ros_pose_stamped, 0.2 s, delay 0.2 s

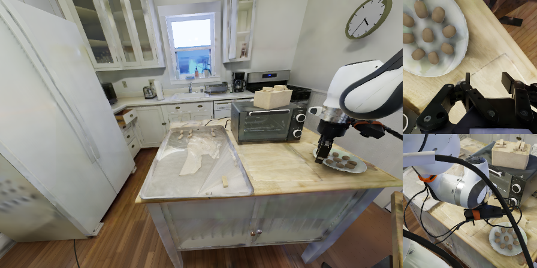R 325 -140 67, -2 0 -100, -17 99 0, 60. Camera 298 483 428, 71 -53 -47, -63 -78 -7
pose: {position: {x: 0.3248, y: -0.1402, z: 0.0671}, orientation: {x: 0.084, y: -0.996, z: -0.001, w: 0.010}}
gripper: {position: 0.0599}

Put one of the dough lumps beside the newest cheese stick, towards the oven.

pose: {position: {x: 0.2931, y: -0.2092, z: 0.0650}, orientation: {x: 0.018, y: -1.000, z: -0.001, w: -0.001}}
gripper: {position: 0.0603}
